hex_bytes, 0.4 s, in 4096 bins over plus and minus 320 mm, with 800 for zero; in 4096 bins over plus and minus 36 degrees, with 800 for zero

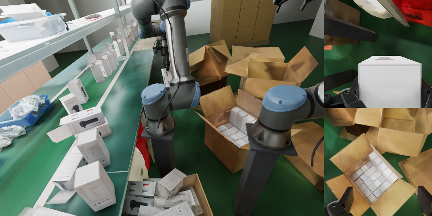R 555 138 825, 13 86 49, 96 1 -27, 88. L -28 474 1112, -8 89 -46, -25 42 87, 75. Camera 1314, -8 59 81, 99 13 0

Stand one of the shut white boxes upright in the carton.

80080080080080080000077C7FF84B8047F17D4243
